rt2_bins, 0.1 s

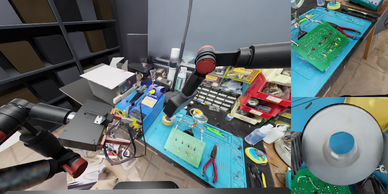R 439 -132 131, 18 14 -97, 61 -79 0, 51. L 287 61 237, -5 -94 -34, -100 5 1, 70. Base. Camera 107 3 530, 77 -1 -64, -1 -100 0

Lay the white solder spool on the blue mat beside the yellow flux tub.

0 122 142 114 130 127 141 216 128 128 128 128 128 128 0 128 128 128
